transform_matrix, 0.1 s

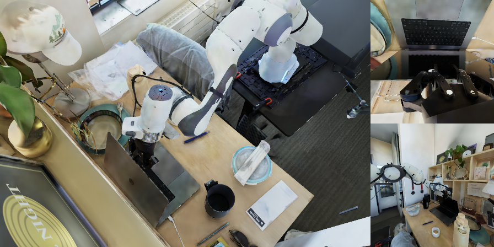R 842 17 218, 45 5 -89, -4 100 4, 35. Camera 930 389 1219, -29 -34 -89, -75 67 -1
matrix: -0.892 -0.038 0.450 0.842 -0.016 0.998 0.053 0.017 -0.452 0.040 -0.891 0.218; gripper: 0.035

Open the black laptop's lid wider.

matrix: -0.891 -0.023 0.454 0.847 -0.019 1.000 0.013 0.015 -0.454 0.003 -0.891 0.226; gripper: 0.036
